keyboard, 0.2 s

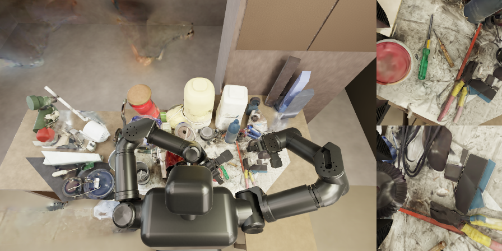R 385 1123 478, -11 95 29, -94 -1 -33, 81. L 152 1082 320, 33 92 19, 49 0 -87, 94. Camera 1229, 0 87 49, 100 0 0

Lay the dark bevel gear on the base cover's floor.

R> a11 r8 s11 k2 e9 j5 x13
